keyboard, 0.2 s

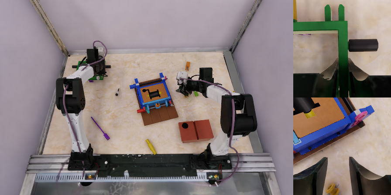R 151 859 554, -79 46 40, 29 -28 91, 36. L -309 899 718, 1 70 71, 100 1 -2, 12. Camera 945, -3 87 49, 100 3 0

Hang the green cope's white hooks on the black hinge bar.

L> r26 x12
